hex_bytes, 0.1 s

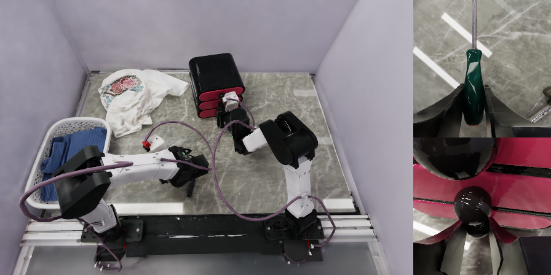R 78 814 599, -35 24 90, 93 -1 37, 31. L -146 778 320, -52 64 56, 74 1 67, 27. Camera 860, 2 86 50, 100 -2 0

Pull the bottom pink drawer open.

7E17FB785800800800FFF800800800800800800FFF
